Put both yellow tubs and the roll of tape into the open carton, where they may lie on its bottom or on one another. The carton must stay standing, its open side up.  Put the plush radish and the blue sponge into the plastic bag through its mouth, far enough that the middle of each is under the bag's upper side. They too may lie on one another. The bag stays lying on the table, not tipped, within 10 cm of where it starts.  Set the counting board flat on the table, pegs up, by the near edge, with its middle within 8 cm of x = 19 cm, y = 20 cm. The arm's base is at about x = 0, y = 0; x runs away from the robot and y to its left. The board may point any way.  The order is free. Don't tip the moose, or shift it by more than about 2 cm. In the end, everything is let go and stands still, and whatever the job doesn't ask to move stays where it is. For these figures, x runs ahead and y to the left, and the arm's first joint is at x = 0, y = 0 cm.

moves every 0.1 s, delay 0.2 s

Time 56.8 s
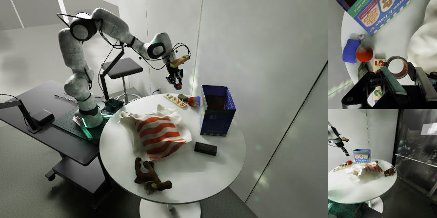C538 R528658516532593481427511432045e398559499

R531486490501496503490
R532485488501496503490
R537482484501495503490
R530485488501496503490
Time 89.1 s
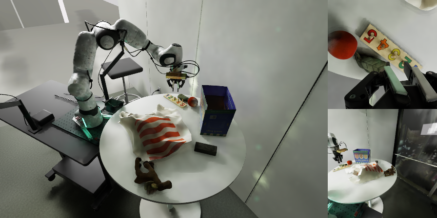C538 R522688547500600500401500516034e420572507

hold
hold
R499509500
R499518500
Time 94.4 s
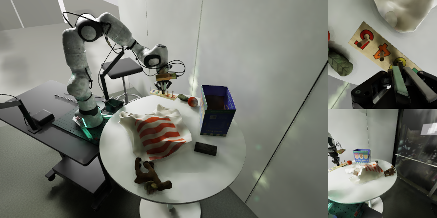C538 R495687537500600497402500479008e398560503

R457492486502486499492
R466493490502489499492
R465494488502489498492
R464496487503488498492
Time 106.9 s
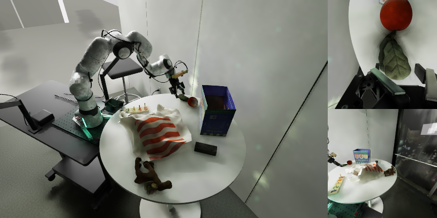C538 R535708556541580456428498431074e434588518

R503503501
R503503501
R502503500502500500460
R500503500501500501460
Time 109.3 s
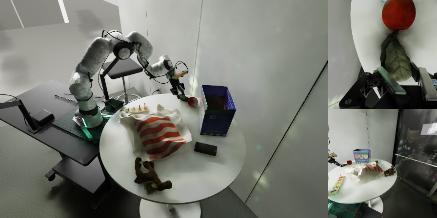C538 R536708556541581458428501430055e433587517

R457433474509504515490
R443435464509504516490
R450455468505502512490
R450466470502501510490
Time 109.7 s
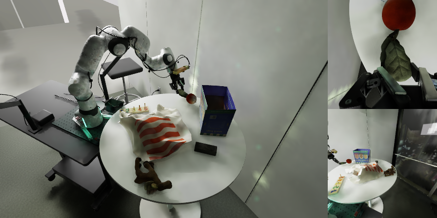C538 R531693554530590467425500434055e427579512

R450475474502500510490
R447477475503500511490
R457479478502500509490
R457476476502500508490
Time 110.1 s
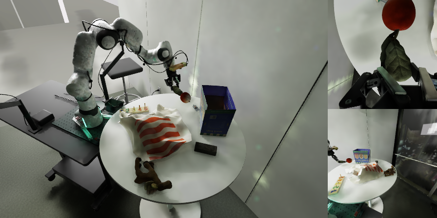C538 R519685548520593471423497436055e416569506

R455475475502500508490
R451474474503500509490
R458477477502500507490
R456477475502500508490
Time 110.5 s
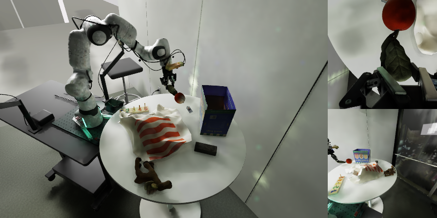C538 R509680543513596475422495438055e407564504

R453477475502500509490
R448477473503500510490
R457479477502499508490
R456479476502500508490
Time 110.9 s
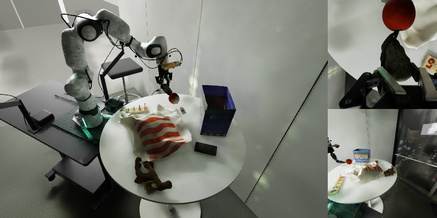C538 R498674537506598480421492440055e395559503

R453479476502500509490
R449478474503500511490
R457481477503500509490
R457480476503500509490
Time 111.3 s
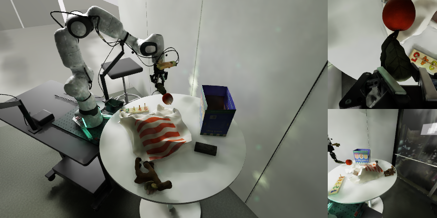C538 R488669532498599483420488441055e385557503

R454480476504500510490
R450480474505501511490
R458483479504500509490
R457483478505500509490
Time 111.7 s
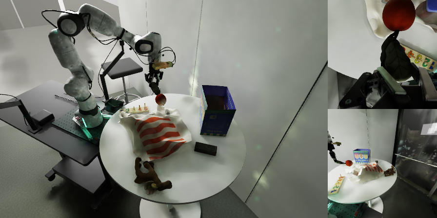C538 R479666527490599487420484443055e377556503

R454484478505500510490
R451484476506500511490
R458486480505500509490
R461487482505500508490
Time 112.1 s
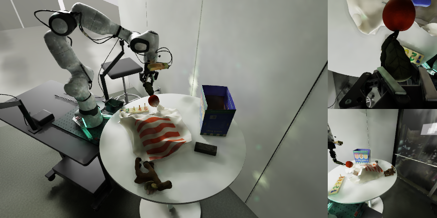C538 R469662521482598491419480444055e369556502

R464489484505499508490
R466490485505499508490
R470491486504499507490
R474492489504499506490
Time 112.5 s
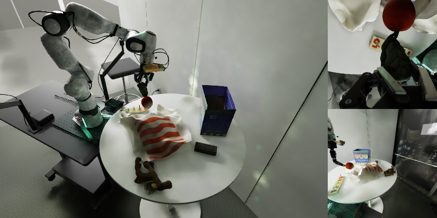C538 R460660515475597495420476445055e363556501

R479493493503499505490
R481494494503499504490
R481494495503498504490
R481494494504498504490
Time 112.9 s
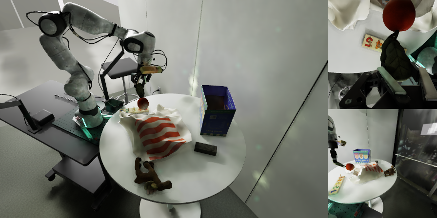C538 R457659513472596496420475446055e361556501

R481493494504498504490
R481493493504499504490
R482493495503499504490
R485494497503498503490
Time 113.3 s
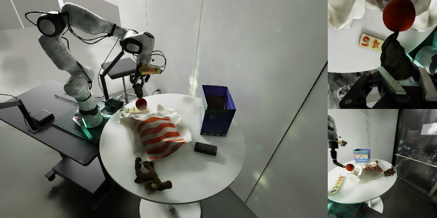C538 R455659511471596498420474446055e360556500

R487494499503498503490
R488494500503498503490
R489494500502498503490
R489495500502498502490
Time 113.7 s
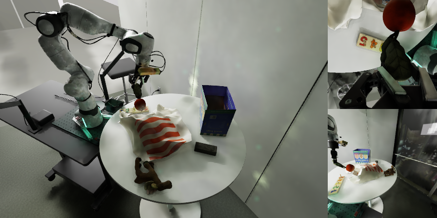C538 R454659510470595498420474446055e359556500

R492495500
R494496500
R496498500
hold
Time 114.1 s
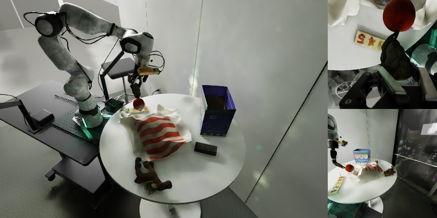C538 R452657510468595500422473444055e358557501

hold
hold
hold
R502501500
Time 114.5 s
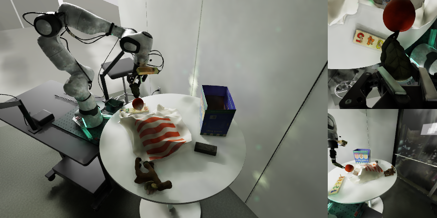C538 R451657510468595499422473444055e357557501

R502501500
R502501500
R502501500
R502501500500500500460
R502501500500500500460
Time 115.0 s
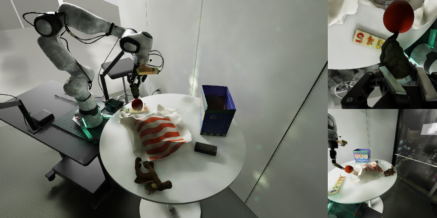C538 R451657510468595499422473444046e357557501

R502501500500500500460
R501493505499498497460
R500484510498496494490
R502491502497495493490
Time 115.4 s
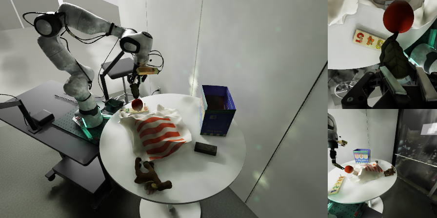C538 R451657510468595499422473443046e356557502

R504500493497495492490
R505514484497496494490
R505527477496497496490
R505535472496498497490
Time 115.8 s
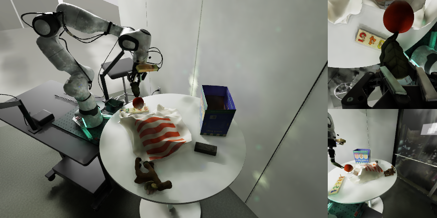C538 R452656511473596497423476441046e354557502

R505538470496498497490
R503537468497501496490
R500535466497503495490
R498527462497505494490
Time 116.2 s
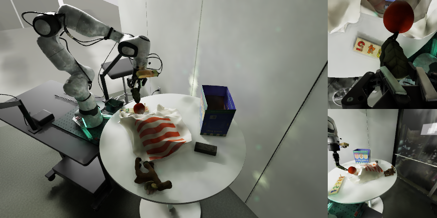C538 R452666503475597494422476442046e355557502

R497519458497506493490
R502512455495504492490
R507506454493501492490
R512509459487495492490
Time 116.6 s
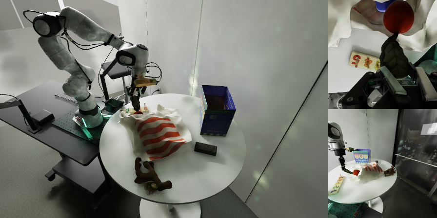C538 R452674493478597494417478448046e356557502

R517514465483491492490
R518522473479489491490
R519528479477489490490
R517530483479491489490
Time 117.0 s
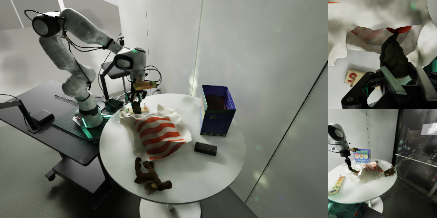C538 R456676481486597479419477446046e358557503

R516528486482493489490
R511519490489496491490
R511516492492497491490
R511513493493498491490
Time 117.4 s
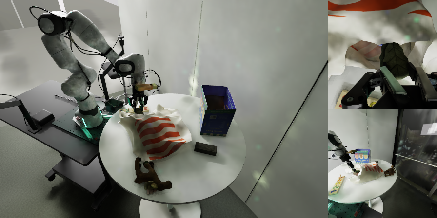C538 R460685476497592460421473445046e362556506

R510512493494498492490
R508512496495498493490
R507511497496498493490
R507510498497498493490
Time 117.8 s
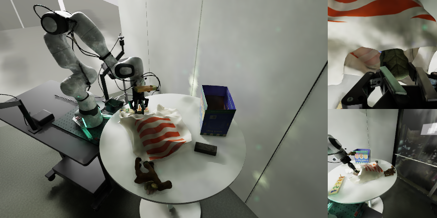C538 R462688473504589454421475445046e365556507

R506509499498499494490
R506509499498499494490
R506509499498499494490
R505508501499499495490
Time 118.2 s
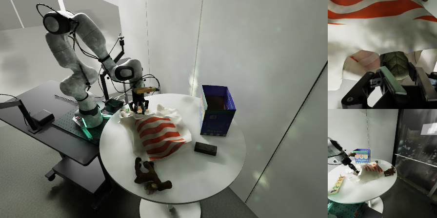C538 R463690472507587452420476445046e368556507

R504506503500499496490
R504504504500499497490
R504502504500499497490
R504501504500499497525
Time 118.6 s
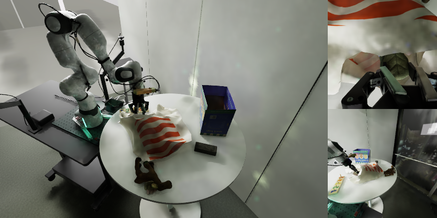C538 R463692471509586450420477445046e369556507

R504501504501499497525
R503501503501499498525
R501502502500499499519
R500501501500500500510
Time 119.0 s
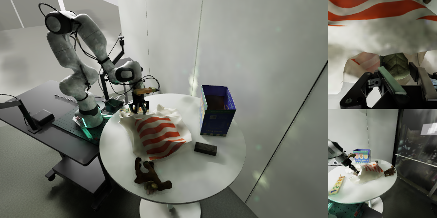C538 R464692472511586451420478444061e370556507

hold
hold
hold
hold
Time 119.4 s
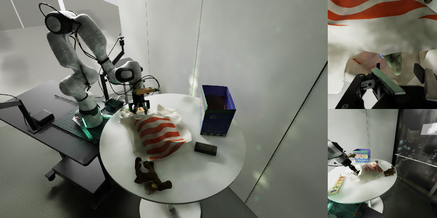C538 R464692472511586451420479444071e370556507

hold
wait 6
R497492505503501504500
R494483509506502507500
R489472514510503512500
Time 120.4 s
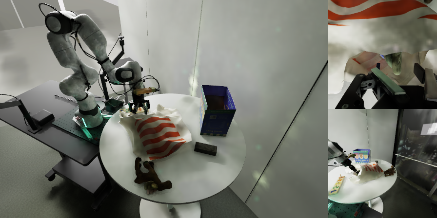C538 R463692473509588453419479445071e368556507

R485463516513503515500
R481456521516503515500
R478453524517502513500
R479449535517501512500
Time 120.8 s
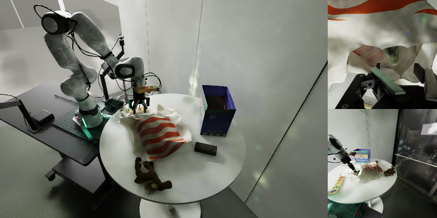C538 R460684478495594466419476447071e362556505

R479447545515499511500
R482446555514498510500
R485447561514498510500
R487452557513498509500
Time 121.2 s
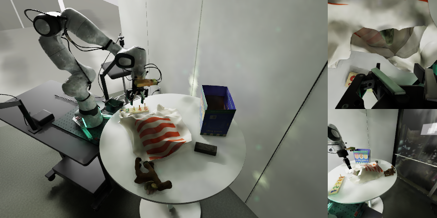C538 R456672489486597479420476445071e355557503

R489457551512498509500
R491467539510498507500
R492474529508498506500
R493483517506498505500
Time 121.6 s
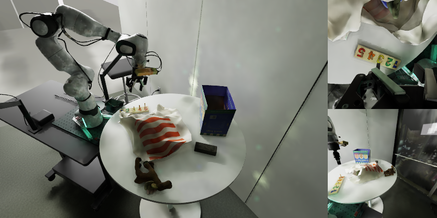C538 R453659506479597490421477443071e351558502

R494489508504498504500
R495493503502499503500
R495495502502499503500
R496495502502498503500
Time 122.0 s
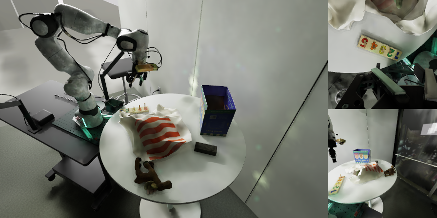C538 R453656509478597493422478442071e351558502

R496495502502498503500
R497495501501499502500
R498497501
hold
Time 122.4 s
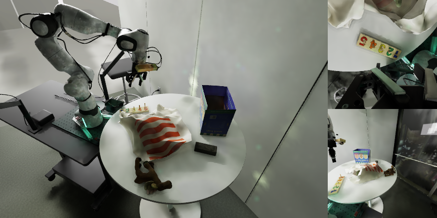C538 R452656510476597494423477441071e351558501

hold
hold
hold
hold
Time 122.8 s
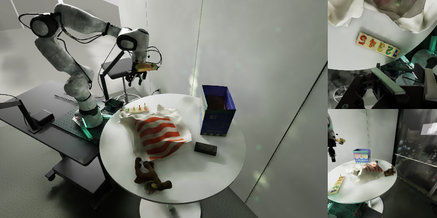C538 R451655510475597494423477441071e351558501

hold
hold
hold
hold
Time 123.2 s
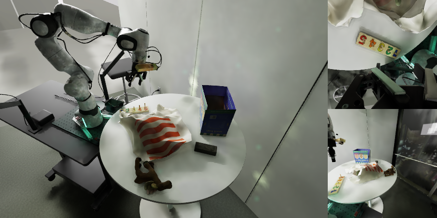C538 R451655510475597494423477441071e351558501

hold
hold
hold
hold
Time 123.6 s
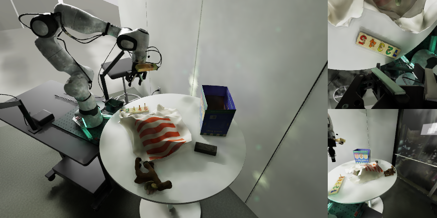C538 R451655510475597494423477441071e351558501

hold
hold
hold
hold
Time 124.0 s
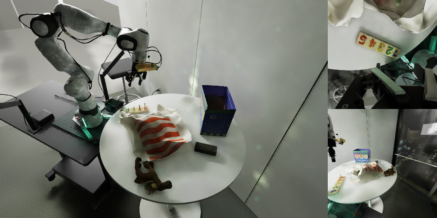C538 R451655510475597494423477441071e351558501

done
